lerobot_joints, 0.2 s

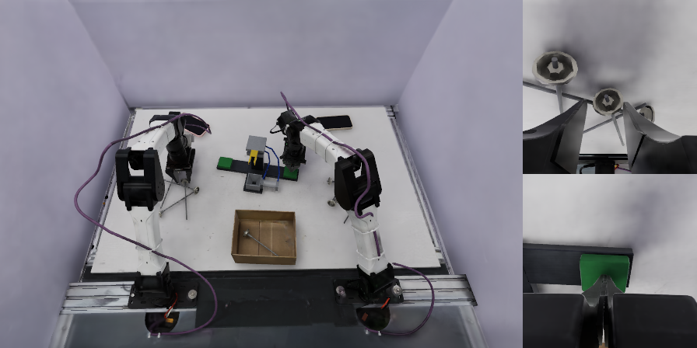R joints 26 131 112 -59 8 35, 425 -105 42, 25 -3 -97, -17 -99 -1, 0. L joints -2 130 106 -68 1 -1, 394 293 28, -4 0 -100, -1 -100 0, 41. Camera -158 15 926, 53 -1 -85, -2 -100 0
{"right_j1.pos": 25.6, "right_j2.pos": 131.3, "right_j3.pos": 111.8, "right_j4.pos": -58.6, "right_j5.pos": 8.3, "right_j6.pos": 34.7, "right_grip.pos": 0, "left_j1.pos": -2.1, "left_j2.pos": 130.3, "left_j3.pos": 105.9, "left_j4.pos": -68.2, "left_j5.pos": 0.6, "left_j6.pos": -1.4, "left_grip.pos": 43}

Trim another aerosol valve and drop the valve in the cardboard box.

{"right_j1.pos": 25.6, "right_j2.pos": 131.3, "right_j3.pos": 111.8, "right_j4.pos": -58.6, "right_j5.pos": 8.3, "right_j6.pos": 34.7, "right_grip.pos": 0, "left_j1.pos": -2.9, "left_j2.pos": 130.8, "left_j3.pos": 104.4, "left_j4.pos": -66.2, "left_j5.pos": 0.5, "left_j6.pos": -1.3, "left_grip.pos": 44}
